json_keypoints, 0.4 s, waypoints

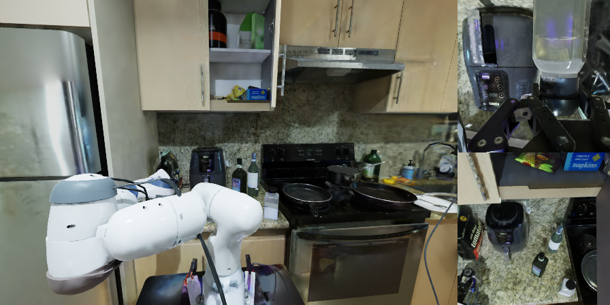R 505 259 189, 95 -23 -22, 23 97 0, 53. Camera -510 38 540, 98 -11 -18, -11 -99 0
{"arm": {"points": [391.1, 285.9, 215.4, 496.3, 223.0, 188.7, 513.4, 294.0, 188.5]}}

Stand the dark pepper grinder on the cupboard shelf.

{"arm": {"points": [396.6, 227.6, 367.3, 506.3, 184.0, 340.1, 514.0, 216.0, 339.9]}}
